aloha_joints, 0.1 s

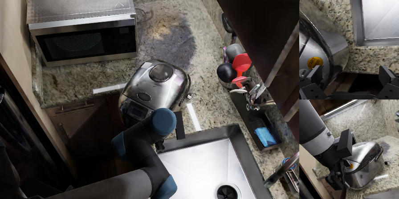R joints -219 -84 116 -131 -72 25, 530 -154 171, 30 16 -94, -83 -44 -34, 85. Camera 55 -303 1158, 51 19 -84, 34 -94 0
[-3.817, -1.462, 2.028, -2.282, -1.251, 0.433, 1.00]

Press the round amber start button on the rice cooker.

[-3.802, -1.431, 2.023, -2.314, -1.255, 0.449, 1.00]
